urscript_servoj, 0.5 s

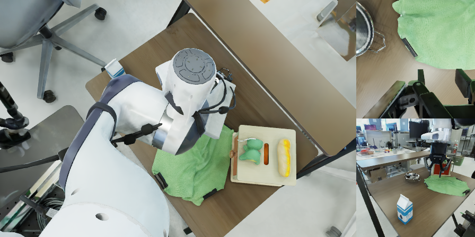R joints -42 41 48 -118 -41 137 -94, 566 68 90, -5 6 -100, -80 -60 1, 48. Camera 454 -92 832, 14 21 -97, 82 -57 0
servoj([-0.7298, 0.7168, 0.8357, -2.0517, -0.7216, 2.3952, -1.6462])
rq_move(116)

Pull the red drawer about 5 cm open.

servoj([-0.5211, 0.4798, 0.4352, -2.2053, -1.6722, 2.6599, -1.0669])
rq_move(117)
